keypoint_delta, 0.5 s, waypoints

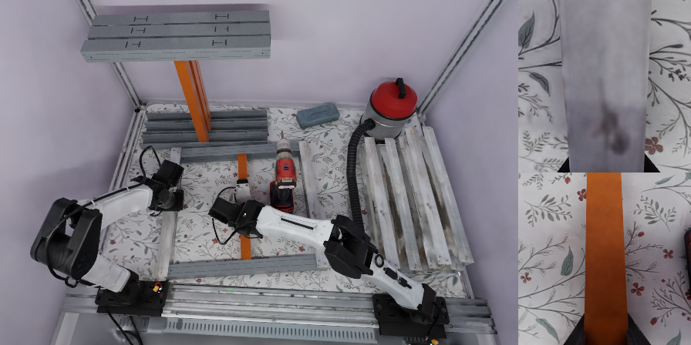R -57 925 377, -5 83 56, 100 2 7, 30. L -302 932 404, -10 95 28, 100 9 3, 33. Camera 955, -1 87 49, 100 1 0

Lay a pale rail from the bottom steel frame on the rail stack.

R505499500525501502485500498 L499502494434495497482489497
